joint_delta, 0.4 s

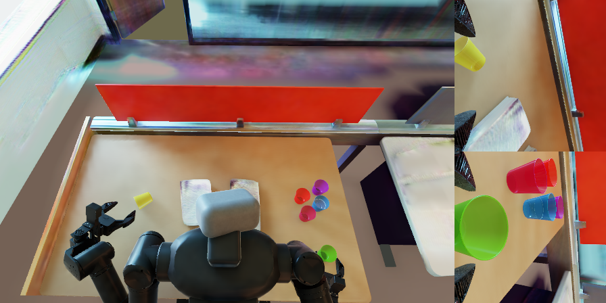R joints 62 -17 -11 -83 -40 -47 11, 95 -499 54, 89 -28 -37, -30 -95 0, 92. L joints 33 7 61 -140 1 45 -78, 263 439 252, 75 -33 -58, -39 -92 2, 92. Camera -81 -2 1327, 51 -1 -86, 0 -100 1

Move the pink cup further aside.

R612510523437501438475500
